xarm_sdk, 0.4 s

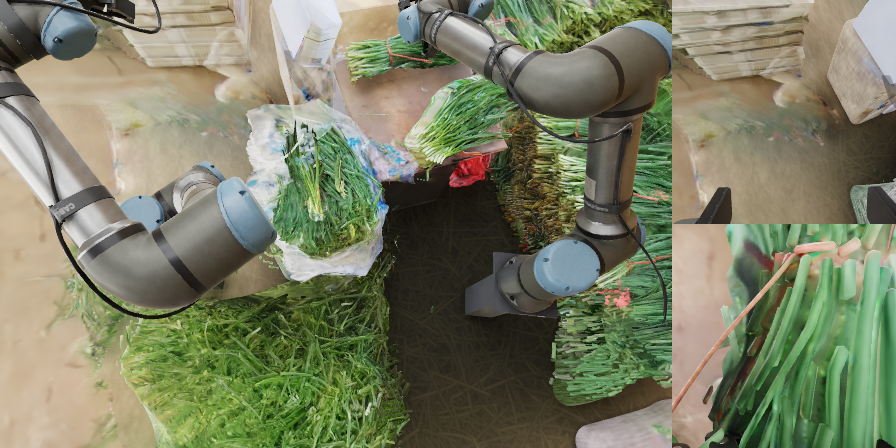R 662 -154 87, -1 3 -100, 94 34 0, 63. L 366 536 430, 47 2 -88, 2 -100 -1, 87. Camera -248 19 1099, 32 2 -95, 10 -99 1
right.set_servo_cartesian([661.6, -154.1, 87.2, 180.0, -2.0, 109.9])
right.set_gripper_position(616)
left.set_servo_cartesian([366.4, 536.2, 430.3, -179.2, -28.1, 0.9])
left.set_gripper_position(847)

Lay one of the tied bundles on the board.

right.set_servo_cartesian([660.8, -153.8, 80.3, 180.1, -1.8, 109.9])
right.set_gripper_position(230)
